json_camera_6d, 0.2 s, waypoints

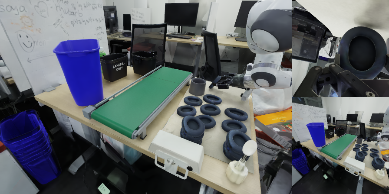R 448 -100 917, -56 -6 83, -70 57 -43, 75. Camera 465, 0 -85 -53
{"arm": {"position": [0.448, -0.100, 0.917], "rotation": [0.443, 0.820, 0.362, -0.703, 0.569, -0.428], "gripper": 0.075}}

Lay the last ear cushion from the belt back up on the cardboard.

{"arm": {"position": [0.448, -0.100, 0.917], "rotation": [0.441, 0.822, 0.360, -0.704, 0.566, -0.429], "gripper": 0.055}}
